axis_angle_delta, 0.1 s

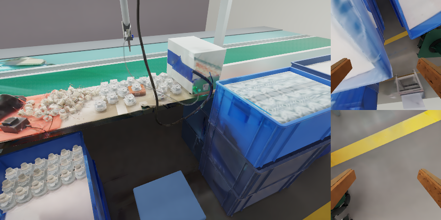R 358 -433 -393, 25 -3 -97, 0 -100 4, 72. L 486 774 208, -30 1 -96, -7 -100 1, 72. Base. Head 0 37. Camera 339 1 523, 80 0 -60, 0 -100 0

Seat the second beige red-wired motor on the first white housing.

right position: 0.0 0.0 0.0; rotation: 0.24 0.80 0.56 0.1
left position: 0.0 0.0 0.0
base: 0.9 0.4 -1.0
head: 0.0 -0.1
